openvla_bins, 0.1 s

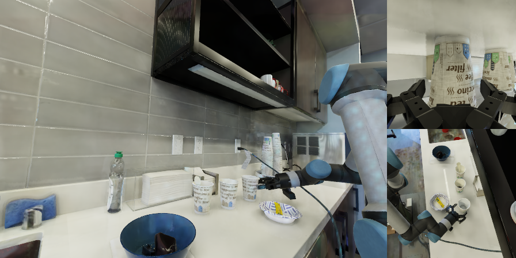R 323 289 806, -97 21 16, -18 -8 -98, 85. Camera 288, 5 -100 8

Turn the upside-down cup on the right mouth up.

130 122 128 128 128 128 255
